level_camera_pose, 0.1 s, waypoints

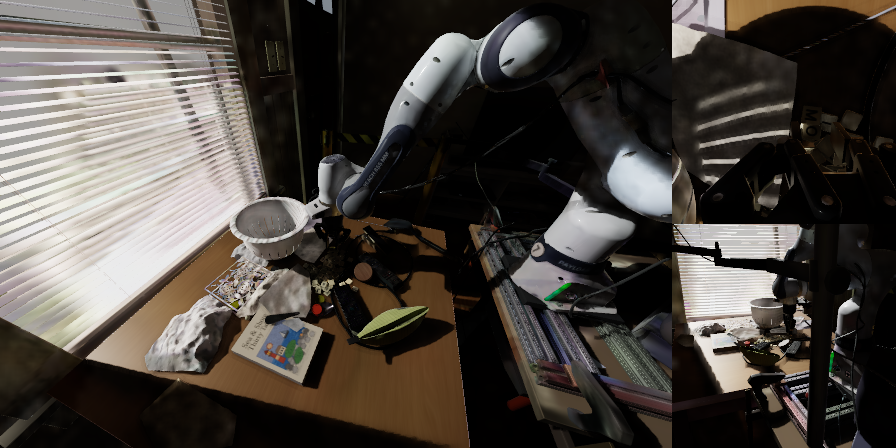R -10 570 574, -1 100 0, 96 1 -29, 35. Camera 601, 1 63 78, 100 -1 0
R498642394499600500596501471035

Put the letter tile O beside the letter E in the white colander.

R496642395498600501596502471035
